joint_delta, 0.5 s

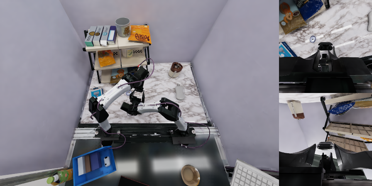R joints 71 123 82 -25 78 -113, 302 47 163, 95 -25 -20, 25 97 -1, 69. L joints -46 98 98 -58 -18 -24, 311 48 232, 58 -14 -80, -27 -96 -3, 26. Camera -166 47 964, 49 0 -87, -1 -100 0

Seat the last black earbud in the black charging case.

R496494490520498484459 L537472434562523532484
